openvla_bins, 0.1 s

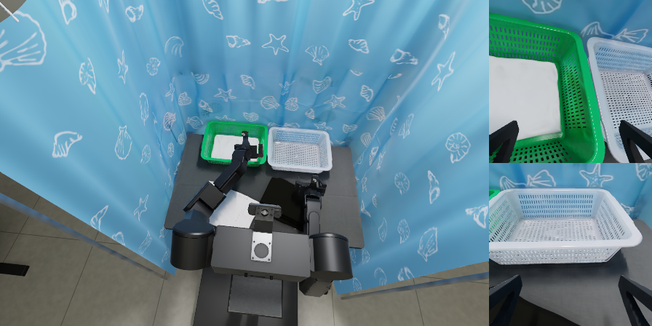R 322 84 1268, 11 -62 78, 99 11 -5, 99. L 43 -79 1316, 35 -29 89, 93 1 -36, 99. Camera 1257, 2 -51 -86

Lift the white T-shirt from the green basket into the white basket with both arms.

128 128 128 128 128 128 253 127 123 129 121 123 128 253
